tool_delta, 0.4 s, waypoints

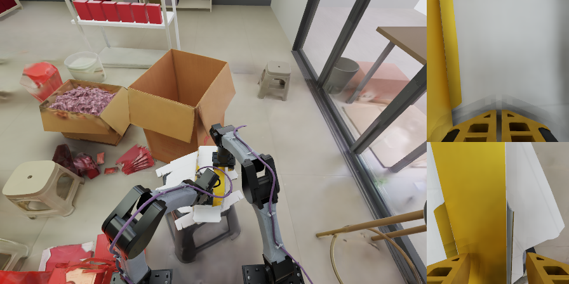R 60 801 497, 3 100 -1, 100 -3 -5, 40. L -32 838 371, 6 93 37, 100 -3 -8, 0. Camera 1345, 1 77 63, 100 -2 0

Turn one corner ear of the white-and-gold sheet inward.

R513497522504489498487 L477491516503490501500
